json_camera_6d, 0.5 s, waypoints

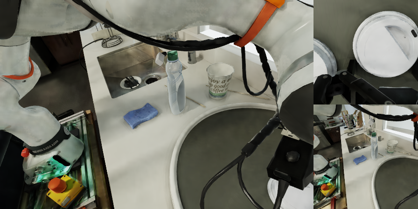R 300 201 294, 16 72 68, 70 -57 43, 88. Camera 415, -18 -72 -67
{"arm": {"position": [0.300, 0.201, 0.294], "rotation": [-0.692, -0.405, 0.598, 0.703, -0.566, 0.431], "gripper": 0.088}}

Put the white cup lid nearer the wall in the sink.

{"arm": {"position": [0.286, 0.197, 0.310], "rotation": [-0.690, -0.406, 0.599, 0.705, -0.565, 0.429], "gripper": 0.088}}
